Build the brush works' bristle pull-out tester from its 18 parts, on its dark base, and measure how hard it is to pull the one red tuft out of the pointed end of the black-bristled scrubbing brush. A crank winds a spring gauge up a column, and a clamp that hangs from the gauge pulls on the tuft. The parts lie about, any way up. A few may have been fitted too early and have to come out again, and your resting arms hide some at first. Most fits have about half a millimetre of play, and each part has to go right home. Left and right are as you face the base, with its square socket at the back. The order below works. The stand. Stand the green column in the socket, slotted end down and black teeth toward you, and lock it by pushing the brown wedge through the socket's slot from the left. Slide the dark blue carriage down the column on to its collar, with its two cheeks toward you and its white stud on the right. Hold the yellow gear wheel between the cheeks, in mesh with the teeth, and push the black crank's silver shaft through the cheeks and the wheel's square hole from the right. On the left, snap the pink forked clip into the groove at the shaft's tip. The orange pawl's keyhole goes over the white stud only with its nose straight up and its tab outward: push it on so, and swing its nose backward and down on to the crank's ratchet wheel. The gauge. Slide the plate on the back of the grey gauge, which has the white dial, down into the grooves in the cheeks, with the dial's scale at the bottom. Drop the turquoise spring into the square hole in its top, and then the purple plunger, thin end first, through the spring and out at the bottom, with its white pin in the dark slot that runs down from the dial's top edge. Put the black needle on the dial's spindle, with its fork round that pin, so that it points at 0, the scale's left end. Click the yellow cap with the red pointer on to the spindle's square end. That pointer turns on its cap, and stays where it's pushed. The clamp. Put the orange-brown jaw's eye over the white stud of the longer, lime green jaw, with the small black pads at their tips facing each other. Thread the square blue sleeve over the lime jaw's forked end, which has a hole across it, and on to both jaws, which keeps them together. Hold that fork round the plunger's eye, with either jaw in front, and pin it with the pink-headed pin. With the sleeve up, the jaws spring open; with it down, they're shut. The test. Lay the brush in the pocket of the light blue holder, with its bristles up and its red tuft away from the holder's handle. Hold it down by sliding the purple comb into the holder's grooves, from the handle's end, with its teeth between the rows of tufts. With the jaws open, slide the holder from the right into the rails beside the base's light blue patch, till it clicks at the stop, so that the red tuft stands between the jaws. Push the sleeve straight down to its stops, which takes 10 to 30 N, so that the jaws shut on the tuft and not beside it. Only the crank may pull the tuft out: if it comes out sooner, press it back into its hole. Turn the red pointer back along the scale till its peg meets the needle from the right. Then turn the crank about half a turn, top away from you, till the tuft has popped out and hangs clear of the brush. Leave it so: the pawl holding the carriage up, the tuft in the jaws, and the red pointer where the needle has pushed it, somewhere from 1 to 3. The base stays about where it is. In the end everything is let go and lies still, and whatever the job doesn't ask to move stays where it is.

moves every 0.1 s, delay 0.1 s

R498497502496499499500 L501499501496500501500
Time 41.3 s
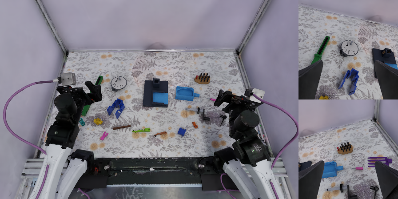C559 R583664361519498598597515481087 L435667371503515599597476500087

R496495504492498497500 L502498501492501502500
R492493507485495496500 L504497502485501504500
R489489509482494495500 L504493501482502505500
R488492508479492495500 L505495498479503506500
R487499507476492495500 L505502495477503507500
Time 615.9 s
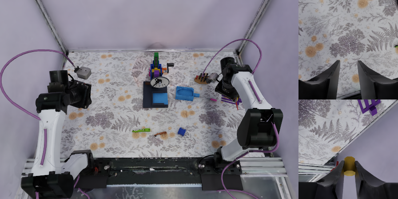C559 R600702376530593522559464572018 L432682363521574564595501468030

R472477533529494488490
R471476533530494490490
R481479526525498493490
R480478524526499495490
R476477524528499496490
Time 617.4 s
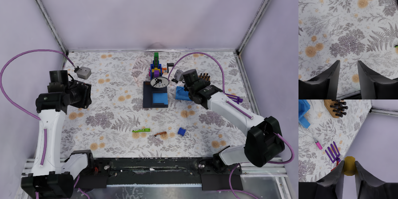C559 R564693392522555580532418548018 L432682363521574564595501468030

R469475503527501511490
R467472501528501513490
R474473500525502512490
R469474495526501515490
R470473493526502517490
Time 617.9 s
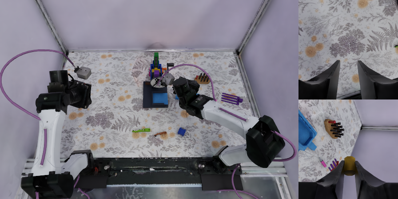C559 R549691391511539591534412534018 L432682363521574564595501468030

R476476493524503516490
R471476489523501518490
R471477487523502521490
R475481487520502519490
R471485483518502520490
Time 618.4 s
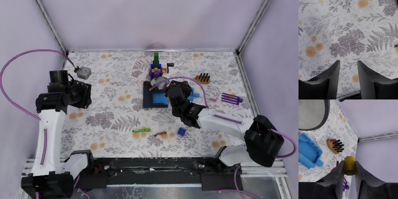C559 R536686387502521598544412518018 L432682363521574564595501468030

R472487482517502521490
R473488480516503521490
R469491479514502521490
R470491480513503521490
R471492482511504520490
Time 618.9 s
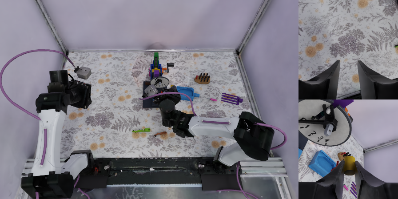C559 R522685380494507600555417510018 L432682363521574564595501468030

R480490486509504518490
R483487490507505515490
R485483494506505515490
R483484495506505513490
R484488495505504511490
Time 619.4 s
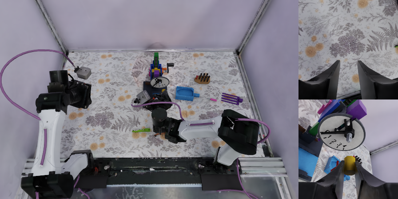C559 R512687376493501600563423505018 L432682363521574564595501468030

R490490495504504509490
R496489500503503509490
R499487503503503509490
R500487507503503508490
R499488506503502508490
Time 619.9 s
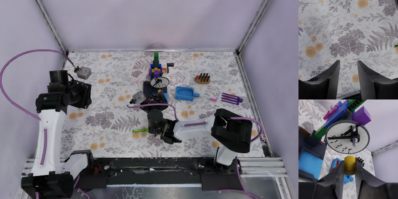C559 R509686375494500600564424504018 L432682363521574564595501468030

R500490508503502507490
R500491510502502507490
R499490508502502507490
R498490506503501507490
R498492503502500506490
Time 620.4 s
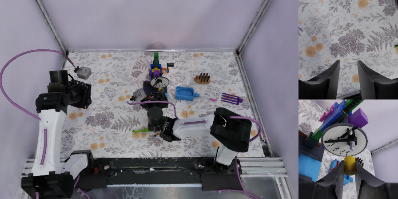C559 R509686378496499600566425502018 L432682363521574564595501468030

R498493502502500506490
R498493501502500506490
R499493501502501506490
R499493501502501506490
R499493501502500506490
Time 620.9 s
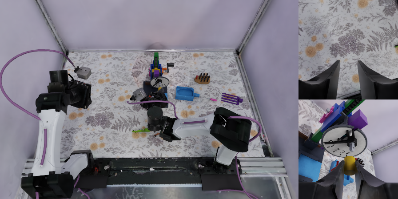C559 R509685378496499600566425502018 L432682363521574564595501468030

R499495501501500504490
R500498501
hold
hold
hold
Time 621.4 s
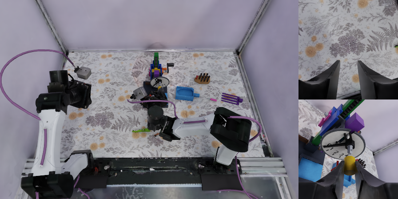C559 R509684378496497600569428501018 L432682363521574564595501468030

hold
R500499503
R500498506
R500498508
R499500506
R498502502
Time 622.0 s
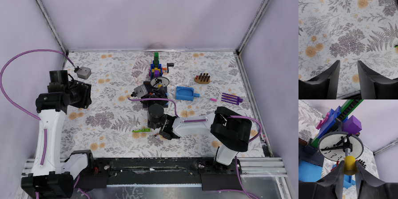C559 R509683380497497600571429499018 L432682363521574564595501468030

R498504500499499497490
R498504500499499497490
R498504500499499497490
R498504500499499497490
R498504500499499497490
R499504500499499497490
R499503500
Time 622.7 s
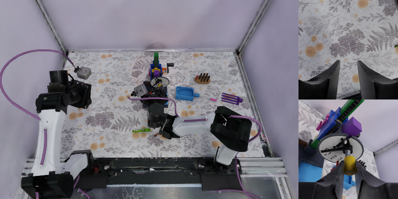C559 R509683380497497600570429500018 L432682363521574564595501468030

R499502499
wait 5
R501500501
R501500502
R501500503
R500500503
R500500504
R501499505
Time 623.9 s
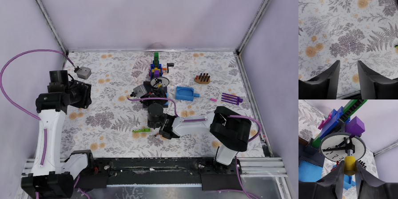C559 R509684380496498600569428501018 L432682363521574564595501468030

R501498508
R501498510
R501498508
R500499509
R499499509
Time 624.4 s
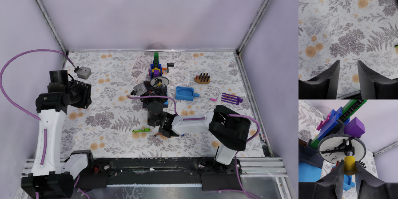C559 R509684382497498600569428501018 L432682363521574564595501468030

R499498511
R499500513
R500500500500500500490
R500500500
R500499497
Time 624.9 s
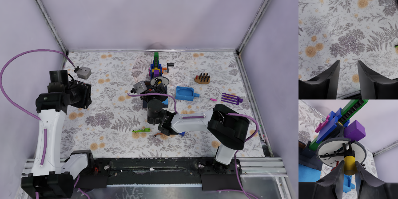C559 R509684385497498600569428500018 L432682363521574564595501468030

R501499499
hold
R501499500
R501499501
R501499501
R501499502
R500498502
R500498502
R500498503
R500498503
R500498503
R500498503
R500498503
R500498502
R500499502
hold
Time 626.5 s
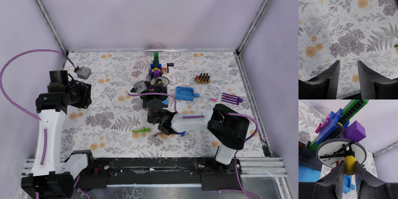C559 R509684385497498600569427500018 L432682363521574564595501468030

hold
R501499500500501500524 L497491501500499500500
R501499499500501500524 L495483501500497500500
R502499499500501500521 L489469501501494499500
R502501498 L483461501502491499500
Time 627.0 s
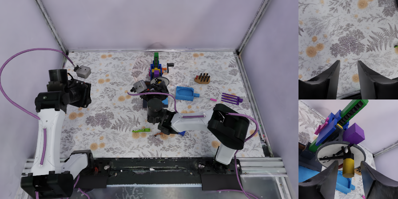C559 R509683386497498600569428500040 L431679364521574564595501468030

R502501498 L483469498501491499500
R502501494 L484474495500491498500
R502502489 L486479493498491498500
R502502479 L486481494498491498500
R502502470 L489483495499493498500
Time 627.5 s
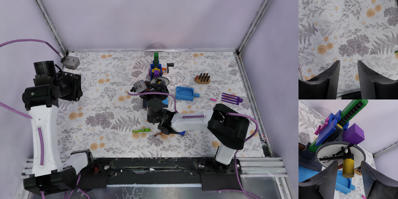C559 R509683385497497600569428500041 L425666365513571570598503478030

R493502468497497495500 L493492494498495498500
R486501471495495492500 L496497495498496498500
R478502482493492488500 L498500497498498498500
R470504491491489486500 L499499498498498498500
R465509496489487485495 L499499498498498498500
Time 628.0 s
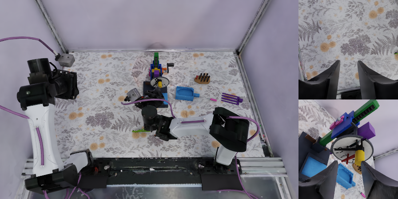C559 R502684377489502599563422508041 L423663364511570570598503482030

R462519498487484483495 L499499498
R463531496484483480500
R465539495482483479500
R471540493480484480500
R475540491480485482500
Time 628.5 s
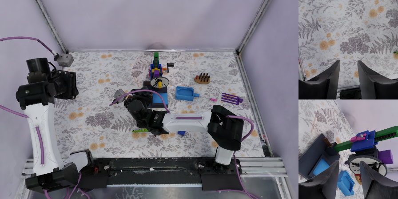C559 R488688378474520594544416530037 L422663363510572569599501484030

R481540489478486483500
R485541487478487483500
R491542486476489484500
R496542485476491484500
R501541483475492485500
